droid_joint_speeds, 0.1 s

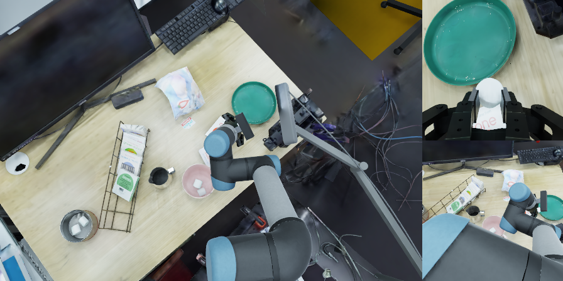R joints -222 -75 126 -167 -111 67, 438 -328 95, 7 -53 -85, -91 32 -27, 23. Camera 284 3 1372, 14 -17 -98, -74 -67 1

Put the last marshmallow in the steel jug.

[0.32, -0.33, -0.08, 0.77, 0.25, 0.56, 0.73]
